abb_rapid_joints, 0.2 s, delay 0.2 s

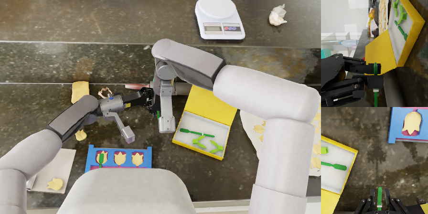R joints 117 15 -131 -73 15 -44 61, 480 -80 91, 4 0 -100, 0 100 0, 20. L joints -59 18 80 -47 39 -40 25, 572 -87 86, 31 -95 0, -1 0 -100, 2. Camera -7 11 846, 56 -11 -82, -6 -99 9
T_ROB_R: MoveAbsJ [117.1,15.1,-130.8,-73.5,15.0,-43.9,60.8], vmax, fine, tool0;
T_ROB_R: g_MoveTo 19.6;
T_ROB_L: MoveAbsJ [-59.1,18.3,79.6,-47.4,39.0,-40.0,24.8], vmax, fine, tool0;
T_ROB_L: g_MoveTo 1.5;

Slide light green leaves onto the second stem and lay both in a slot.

T_ROB_R: MoveAbsJ [118.1,15.5,-130.7,-74.1,16.0,-44.2,61.6], vmax, fine, tool0;
T_ROB_R: g_MoveTo 22.8;
T_ROB_L: g_MoveTo 0.0;
